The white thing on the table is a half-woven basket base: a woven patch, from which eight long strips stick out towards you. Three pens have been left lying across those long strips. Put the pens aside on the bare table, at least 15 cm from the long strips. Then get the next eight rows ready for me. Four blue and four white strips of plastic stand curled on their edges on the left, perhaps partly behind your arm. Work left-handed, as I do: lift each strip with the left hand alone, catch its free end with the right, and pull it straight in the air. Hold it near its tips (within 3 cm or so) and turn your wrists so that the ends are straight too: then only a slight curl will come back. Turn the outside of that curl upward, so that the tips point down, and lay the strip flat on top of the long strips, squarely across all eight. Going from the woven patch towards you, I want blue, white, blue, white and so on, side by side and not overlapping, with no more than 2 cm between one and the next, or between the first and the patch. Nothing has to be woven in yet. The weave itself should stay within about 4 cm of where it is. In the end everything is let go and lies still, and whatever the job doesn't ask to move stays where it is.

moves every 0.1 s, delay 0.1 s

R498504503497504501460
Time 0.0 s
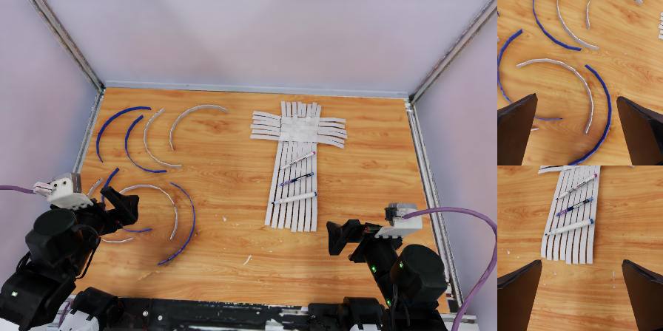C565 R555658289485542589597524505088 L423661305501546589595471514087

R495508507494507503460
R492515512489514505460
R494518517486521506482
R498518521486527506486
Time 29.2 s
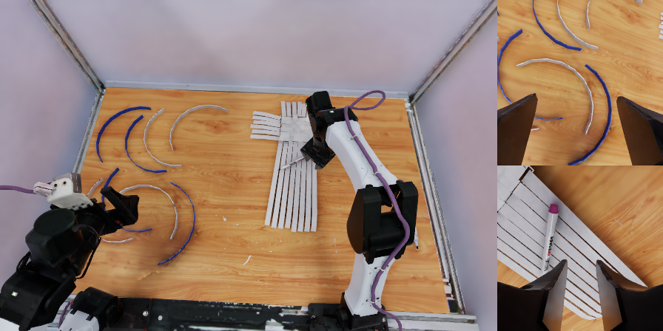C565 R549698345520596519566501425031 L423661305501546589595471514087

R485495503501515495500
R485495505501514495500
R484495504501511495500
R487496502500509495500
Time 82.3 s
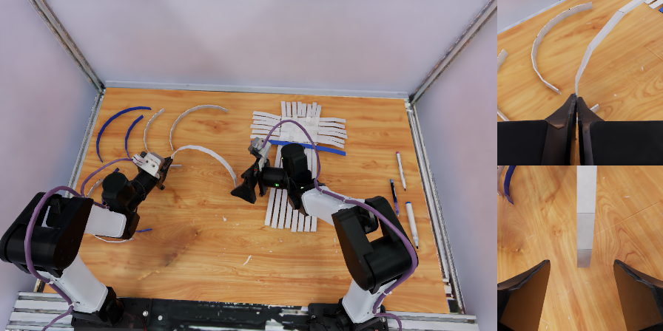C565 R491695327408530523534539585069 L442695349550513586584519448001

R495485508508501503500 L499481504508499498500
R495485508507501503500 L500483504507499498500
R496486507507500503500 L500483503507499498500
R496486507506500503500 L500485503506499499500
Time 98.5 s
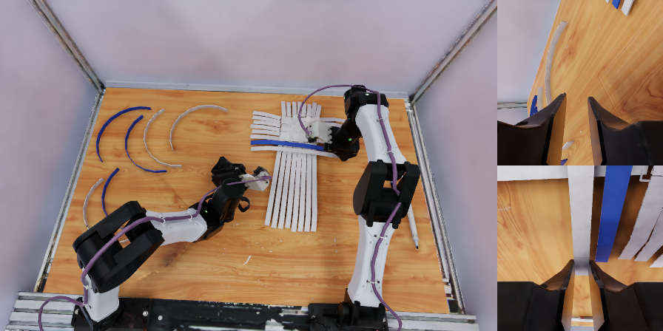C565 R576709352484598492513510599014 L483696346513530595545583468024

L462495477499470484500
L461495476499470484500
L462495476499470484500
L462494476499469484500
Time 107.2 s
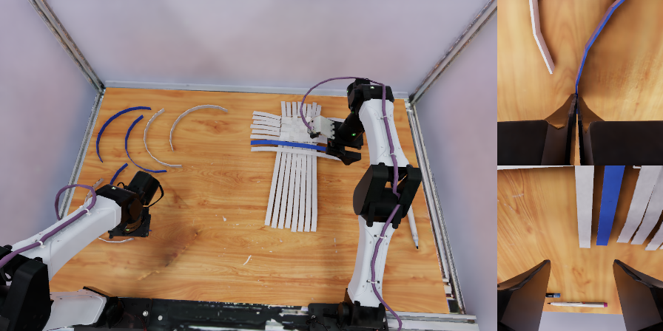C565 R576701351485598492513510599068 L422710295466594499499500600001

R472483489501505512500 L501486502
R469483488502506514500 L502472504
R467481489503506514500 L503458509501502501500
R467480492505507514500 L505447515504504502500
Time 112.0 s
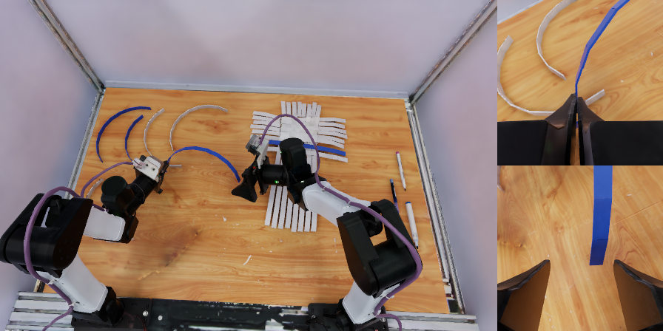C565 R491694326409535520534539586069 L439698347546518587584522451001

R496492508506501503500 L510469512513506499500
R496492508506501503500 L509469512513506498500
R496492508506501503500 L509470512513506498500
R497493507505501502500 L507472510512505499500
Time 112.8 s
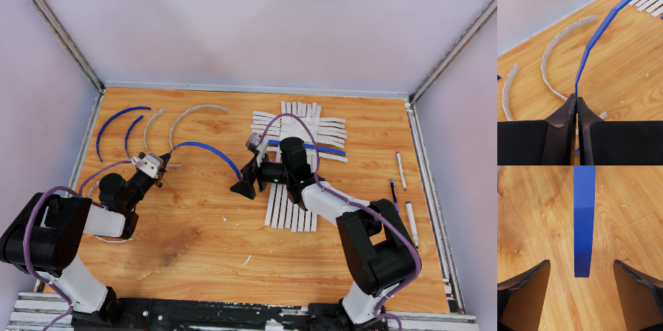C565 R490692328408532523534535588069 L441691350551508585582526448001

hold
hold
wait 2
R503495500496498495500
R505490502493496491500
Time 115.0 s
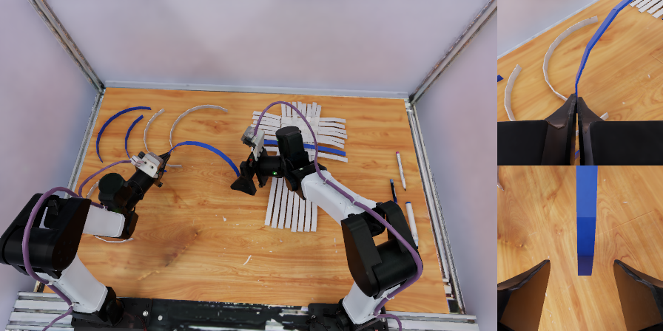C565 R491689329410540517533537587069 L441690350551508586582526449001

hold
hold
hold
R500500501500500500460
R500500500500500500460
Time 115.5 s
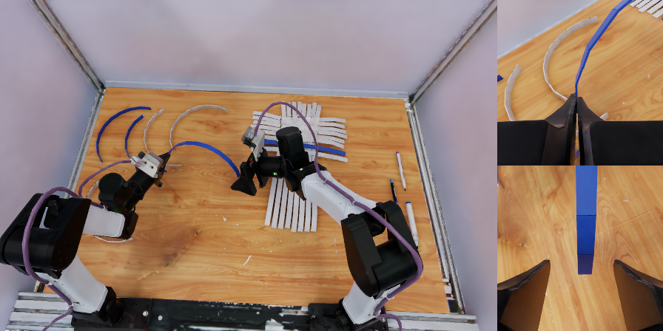C565 R491690329410541517533537587064 L441690350551508586582526449001

R500500500500500500460
R500500500500500500468
R500500500500500500472
R500500500500500500486
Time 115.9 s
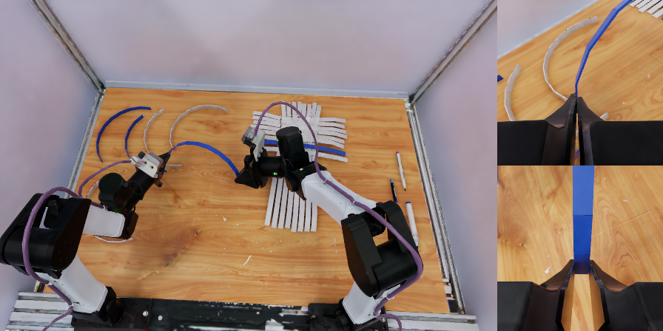C565 R491690329410541517533537587014 L441690350551508586582526449001

R499500500500500500486
R500500500500500500486
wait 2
R511501499499498496490 L502500502503501504500
R523502499498496492490 L504501504506502508500
R536503498497493486490 L506500506509502513500
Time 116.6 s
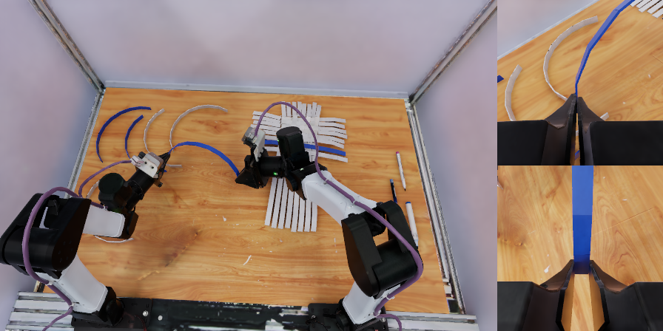C565 R492690328411542516533537587014 L441690350551507586581528449001

R543500499497490483490 L508502507512503517500
R549503498495490479490 L508504507513502520500
R552510493492490476490 L507505507513500522500
R554520489490490473490 L506505507512498524500
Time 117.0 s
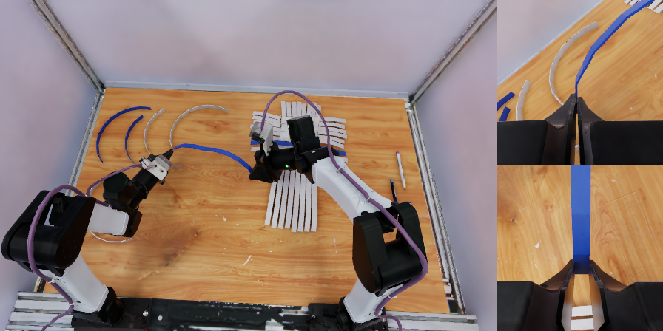C565 R502687331415552511531530590014 L445689351554505584574545450001

R556528486487490471490 L503505508512495525500
R559531485486490469490 L501507508511494525500
R561529486487491467490 L499510507510493526500
R564525487488491466490 L497513507508491526500
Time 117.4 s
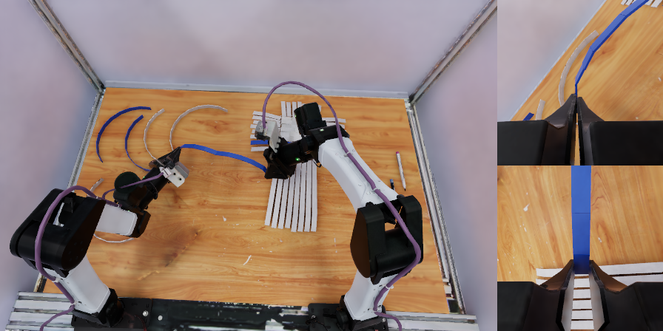C565 R513688330427568501527527592014 L451687352556504582560566456001

R567523487488492465490 L495514508507489527500
R571521488488492464490 L493514508506487528500
R574521487487493463490 L489515509506485529500
R576520486487493462490 L486516509505482529500
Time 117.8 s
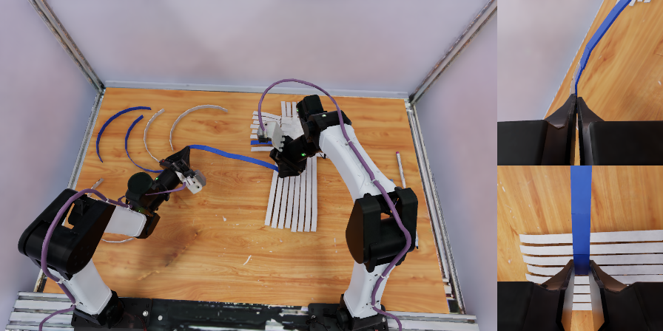C565 R524690331443582495523522595014 L459686351558506581543583463001

R579518486487493460490 L482515510505480530500
R581516486488493459490 L479515511505478531500
R571513485488495465490 L471516511502478524500
R574511484487495464490 L468517512502477524500
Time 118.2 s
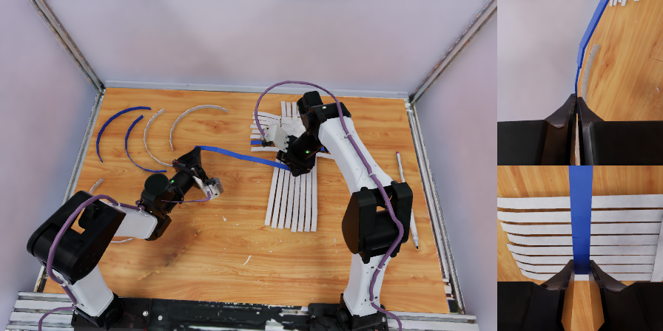C565 R535693333464593491520517596014 L468686350557510582520594474001

R576509485487495463490 L467517511502475526500
R571509484487496465490 L463516512501475522500
R577509484487496463490 L464516512501474524500
R578507486488496462490 L466518511501474526500
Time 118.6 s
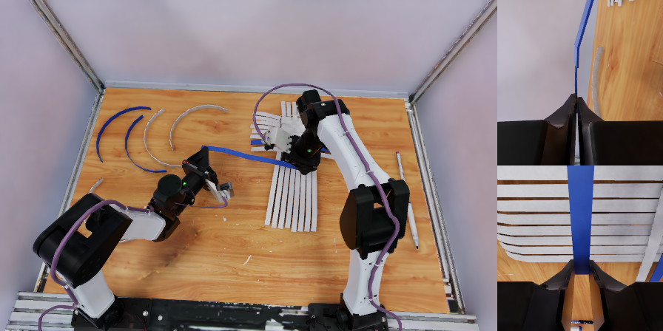C565 R541694334476597490518514597014 L473686350554514583506598480001

R573505485488496464490 L462517512501474522500
R576504486489496462490 L464516511501473524500
R576503488489495461490 L466517510501473527500
R580503491490494458490 L470515510502472531500
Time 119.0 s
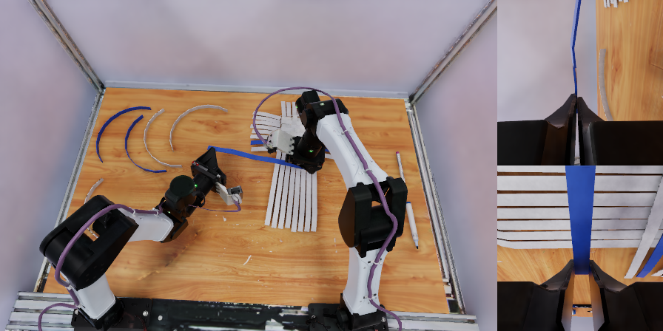C565 R546694335488599491516510598014 L478685349551517584492599485001

R574503489489496463490 L464516510502473525500
R573502488489497469490 L463519512500473520500
R573500487489499474490 L465520515499474514500
R578500488489500476490 L470518517499474511500
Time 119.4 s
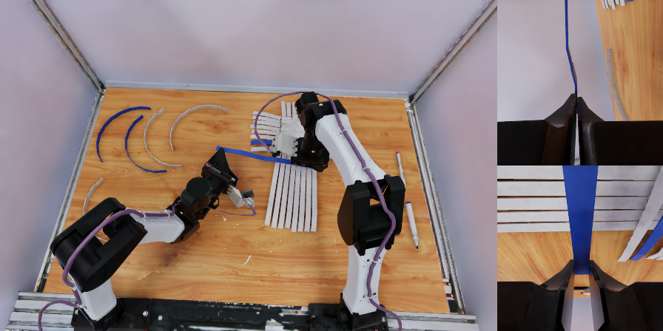C565 R553695337502600493514507599014 L484685348547520586477597490001

R572501485489500477490 L465516516499475509500
R572501484488501477490 L464518515498475508500
R572501484489501477490 L464519515498475508500
R577500485489501477490 L470519517498474508500
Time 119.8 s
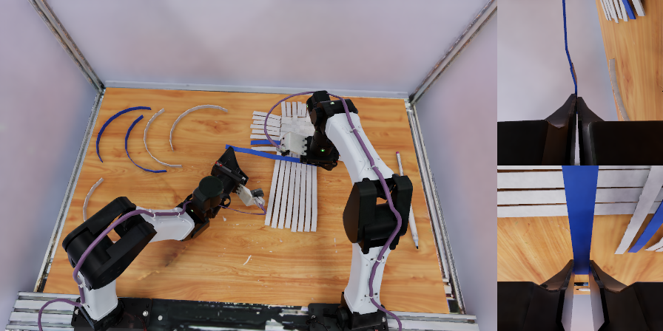C565 R560696338503600493514507599014 L491685350546520586475596491001

R572500484489501477490 L465519516498475507500
R562504489490501483490 L471522518498478504500
R551509496492501488490 L477525520497482500500
R547510497492501490490 L477525520497482499500
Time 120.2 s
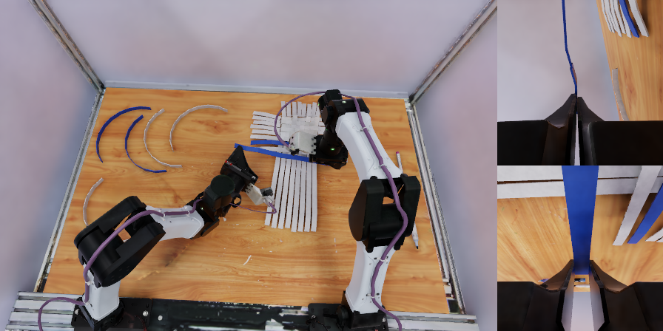C565 R566696339503600493514506599014 L497685351546520586474596492001

R541515501493500495490 L485527519496486496500
R532518503493499499490 L489527516496488494500
R527520505494499502490 L493527516496490493500
R524516501494499500490 L490525513497490495500
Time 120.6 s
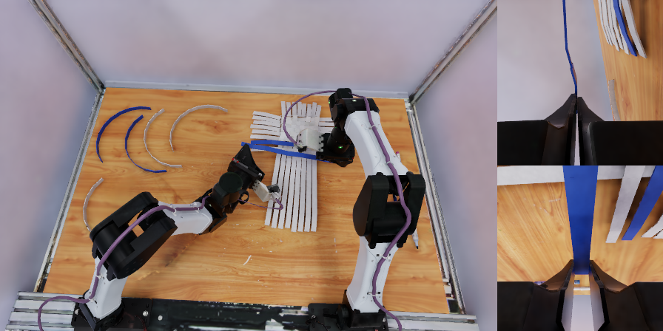C565 R571698342499600495514505599014 L502689353547519586479597490001

R517518501494499501490 L491524510497492494500
R513517501495499502490 L493522509498493493500
R510519502495499503490 L495522509498494492500
R508519502495499504490 L496522509498495492500
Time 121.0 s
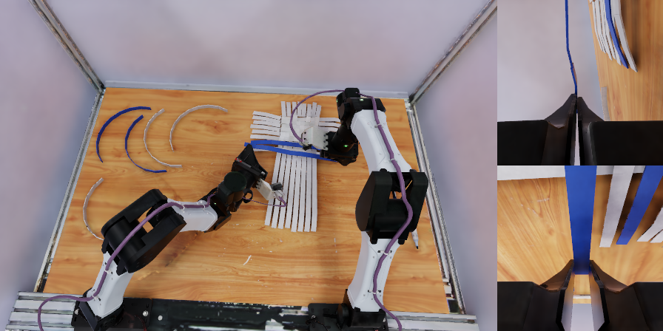C565 R573701344494600495513506599014 L504692355547519586483598488001

R505517501495499503490 L496519507498496493500
R504516501496499503490 L495518506498496493500
R503516500496499504490 L495518505498497493500
R502517500496499505490 L495520505498497492500
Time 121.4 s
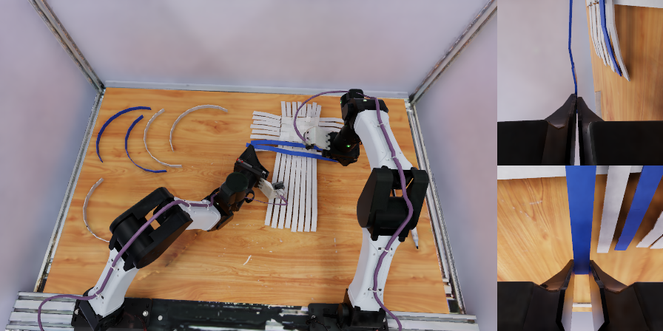C565 R574704345490599495513507599014 L505695356547517586488598487001

R500519498496499505490 L495522504498497492500
R500518498495499504490 L495520504498498493500
R500516497495499503490 L494516503498498495500
R500515495495500502490 L495513503498498496500
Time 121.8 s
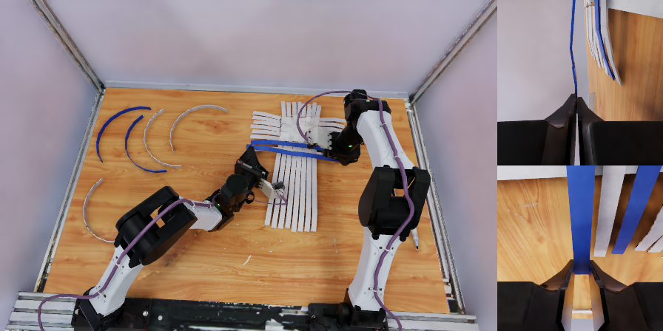C565 R574705346486599496512506599014 L505698357547515587493599487001

R501514495495500501490 L495512503498498497500
R501513495495500500490 L495512503498498497500
R501512494495500500490 L496512502498499498500
R501511494495500500490 L496511502
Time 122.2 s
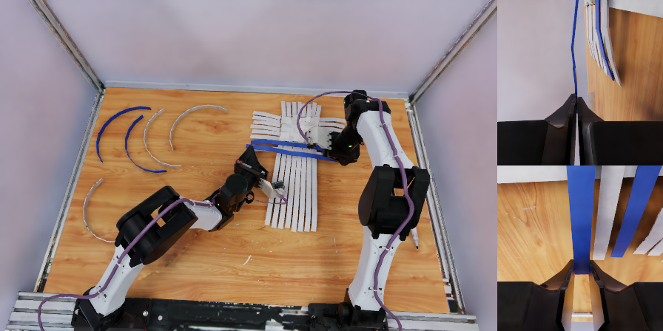C565 R574706347485599496512506599014 L505698357547515587494599486001

R501507495496500500490 L496508502
R502502497 L497503502
R502498498 L497500502
R502497498 L497498502
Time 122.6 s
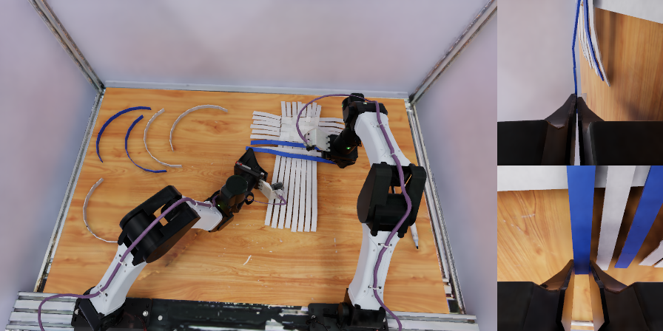C565 R574710346484598493512509599014 L505701357547516587495599485001

R503497497 L497499501
R503498497 L498500501
R502498497 L498500501
R502498497 L498500501
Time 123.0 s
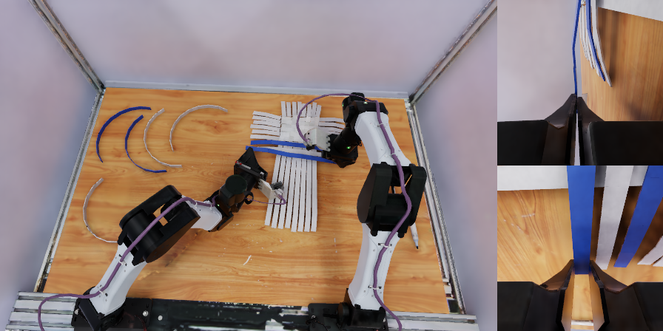C565 R574709346484598493512509599014 L505701357548515587496599485001

R502499498 L498500501
R501499498 L498500501
R501499498 L498500501
R501499498 L498500501
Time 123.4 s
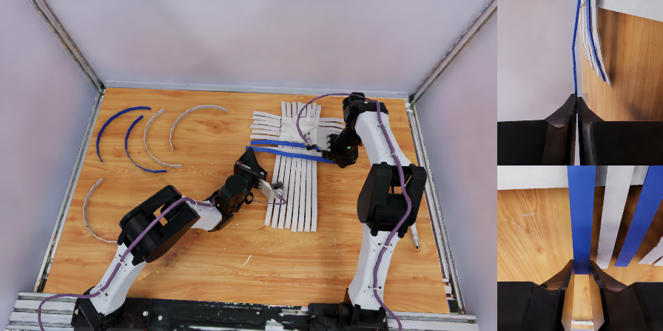C565 R574709346484598492512510599014 L505701357548515587496599485001

L498500501
L498500501
L498500501
L498500501
L498500501
L498500501
L498500501
L498500501500499500524
L498500500500499500524
L499500500500499500520
R496500504 L508501495
R493501506502500502490 L515501491500505500500
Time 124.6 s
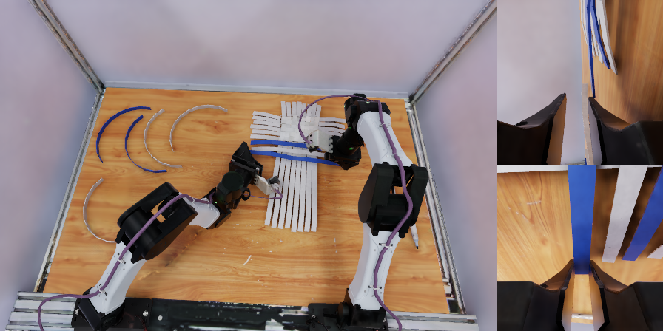C565 R576709344487599490512512599014 L499700361541515590496599485024

R492501506502500502490 L515501491500506500500
R492501506502500502490 L514500492500505500500
R493500506502500502490 L510502489496504500500
R494500505502500502490 L504503486493503500500
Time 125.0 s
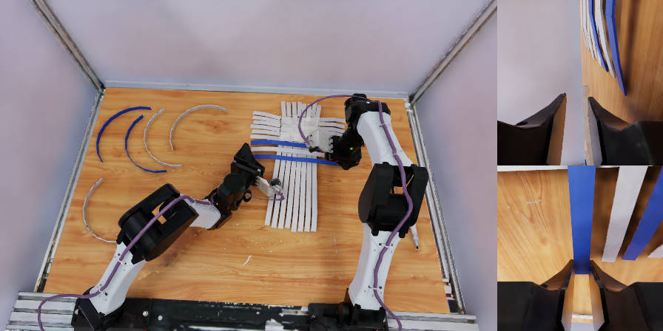C565 R576709344487599490512512599014 L502700359543515589496599485024

R495500505 L493501482488502500500
R496500504 L484496477484501499500
R497500503 L470481477481498496500
R497500502 L461468480480496493500
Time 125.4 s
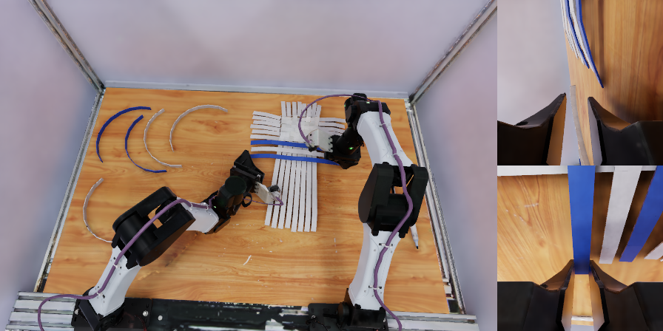C565 R576709345485599491512511599014 L500703354545526586492596475024

R498500502 L462475487484489489500
L465489492488483486500
L469508496490478486500
R501501499 L469520495490475486500
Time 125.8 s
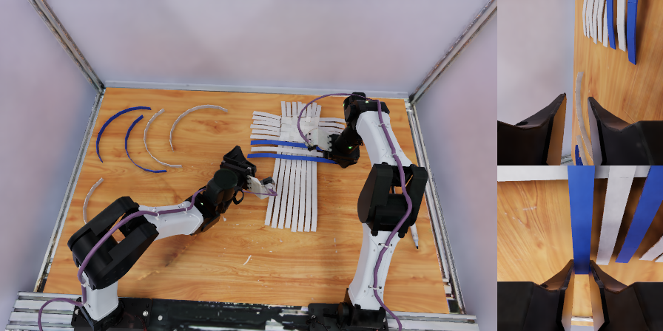C565 R575709346485599492512510599014 L494690351543529586506594465024

R501502498 L468516496492473485500
R501502498 L471512496494472484500
R501502498 L473510496495472484500
R501502498 L474508497496471483500
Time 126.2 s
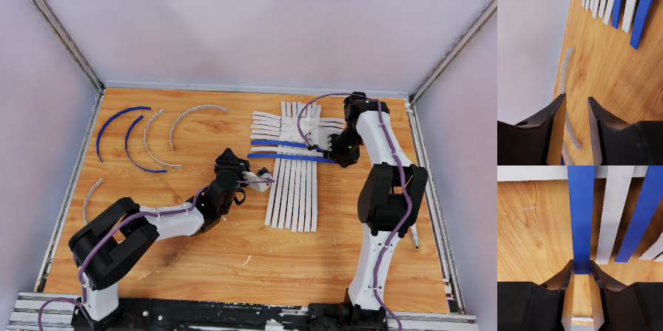C565 R575708346485599492512509599014 L488692350527530591526589463024

R501502498 L475506499497471483500
R501502498 L476505500498471482500
R501502498 L476506499498471483500
R501502498 L476508498497471483500
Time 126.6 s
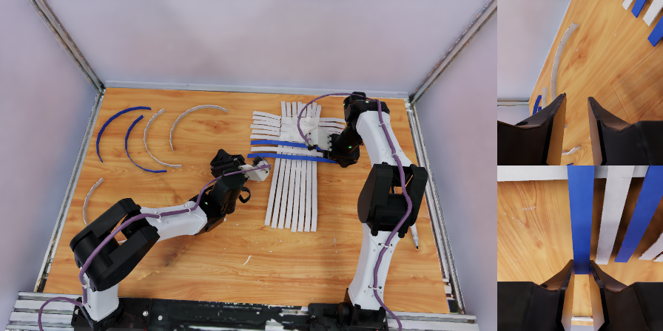C565 R575708346485599492512509599014 L483692351510529595548582470024

R501502498 L476508497497471484500
R501502498 L475509496497471484500
R501502498 L474510495497470485500
R501502498 L473511494496470485500
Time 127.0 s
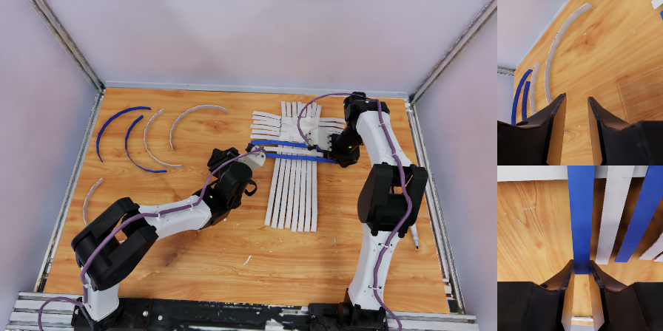C565 R575708346485599492512509599014 L479690352492530595567572483024

R501501498 L472511494496470485500
R501501498 L470512493496470486500
R501501498 L469512493496470487500
L466513492496469487500
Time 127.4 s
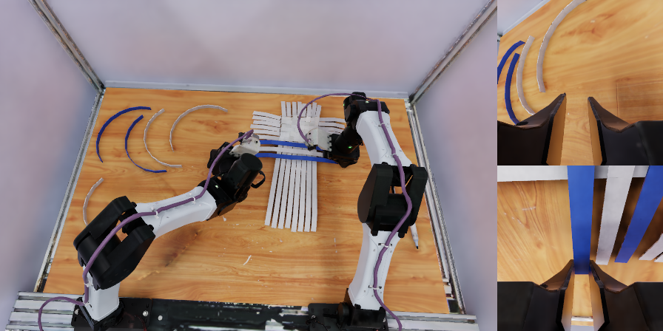C565 R575709346485599492512509599014 L477690351477536591582558498024

L464513492496469488500
L462513491496469489500
L462513491496469489500
L463513490496469490500
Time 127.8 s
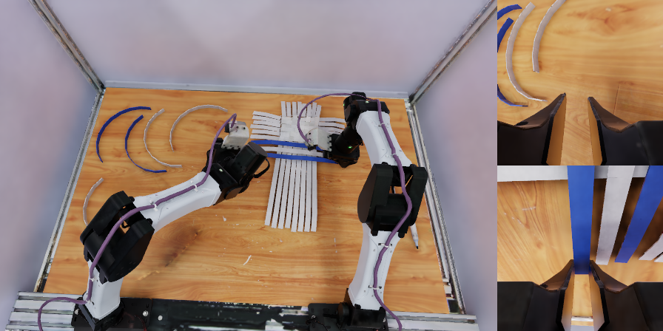C565 R575709346485599492512510599014 L472691352462545581589541519024

L463513489495469490500
L463513488495470490500
L464513487494471489500
L465514486494471489500
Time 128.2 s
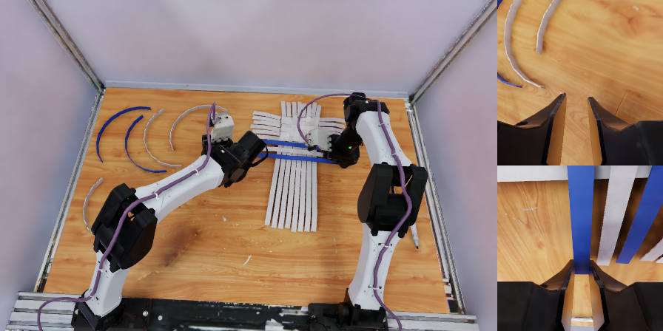C565 R575709345485599492512510599014 L468692352451552570587529539024

L468513486494471489500
L469513485493472489500
L469513484493472489500
L469512484493472488500
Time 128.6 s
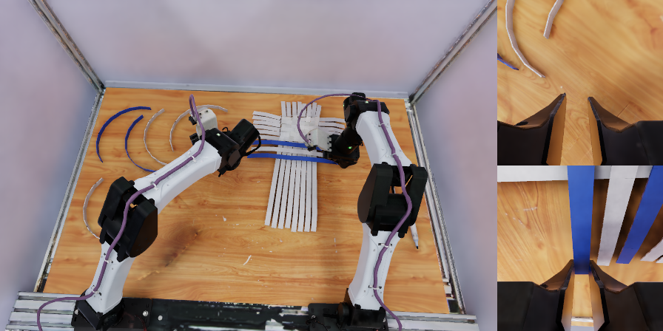C565 R575709345485599492512510599014 L462694352445563555578514561024

L470511485493472488500
L471511486493472488500
L472511485492473488500
L473512485492473488500
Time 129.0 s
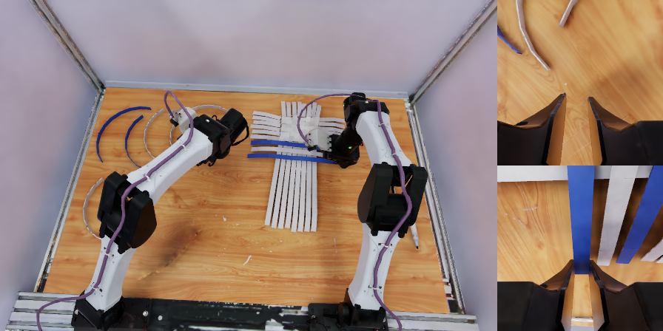C565 R575709345485599492512510599014 L458695352445572542564505576024

L473512484492473488500
L474511485492473488500
L475511484492473488500
L476510485492473488500
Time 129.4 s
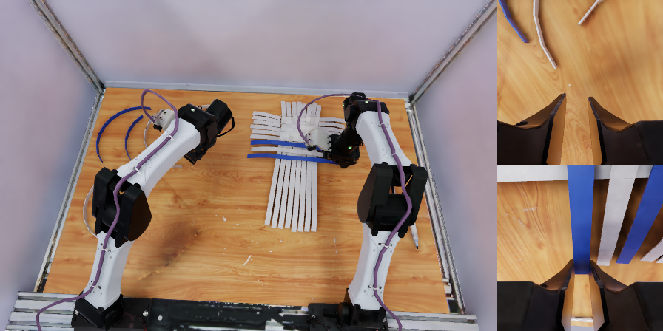C565 R575709345485599492512510599014 L452696351450583526543497590024

L481509485492480492500
L482508485492481493500
L483507485492482493500
L483506485492483493500
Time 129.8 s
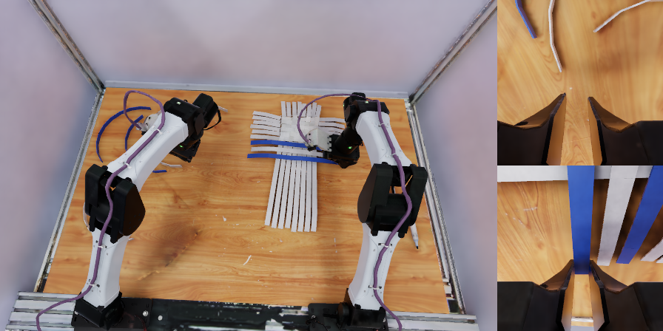C565 R575709345485599492512510599014 L450698351456588517527495596024

L480506486493482493500
L479505486493481492500
L480505485492481492500
L483504483492486495500
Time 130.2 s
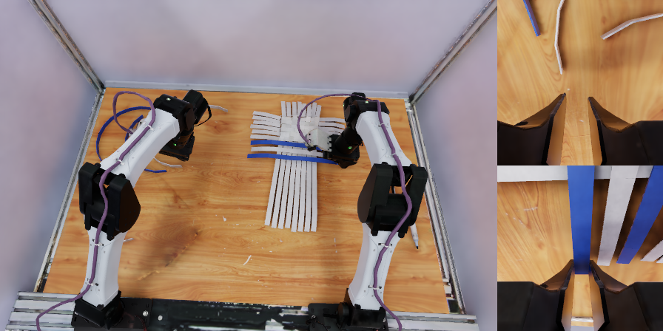C565 R575709345485599492512510599014 L447700351465593508510495599024

L487502483493490498500
L489501482493494501500
L489501482493496502500
L488500483493497503500
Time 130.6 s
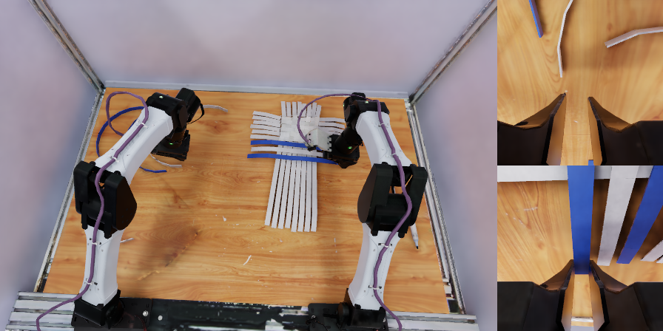C565 R575709345485598492512510599014 L446700352468595506504495600024

L488500482493497503500
L489499484494498503500
L491498487495498502500
L493495493
